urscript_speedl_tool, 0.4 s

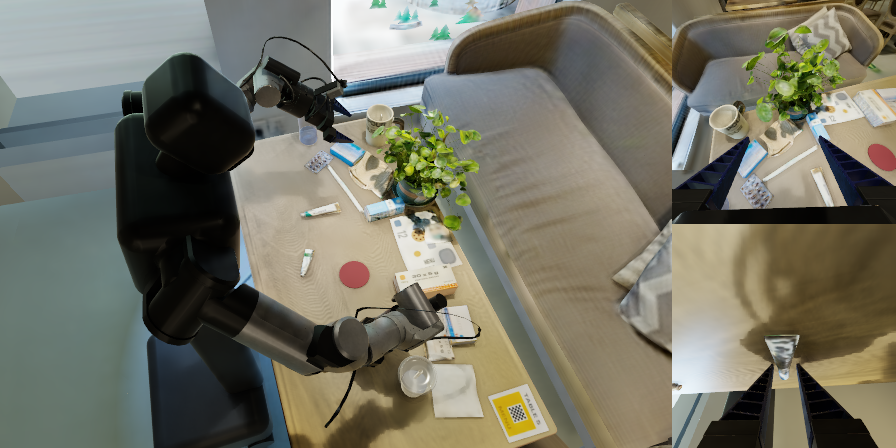R 40 1201 388, -48 88 -4, 9 0 -100, 35. L 44 953 982, 83 56 4, 4 2 -100, 103. Camera 1214, 0 83 56, 100 0 0

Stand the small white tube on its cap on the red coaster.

speedl(in_tool([-0.002, 0.000, -0.001, 0.00, 0.01, 0.00]), a=5) # right
rq_move(203) # right
speedl(in_tool([0.000, 0.000, 0.000, 0.00, 0.00, 0.00]), a=5) # left
rq_move(0) # left
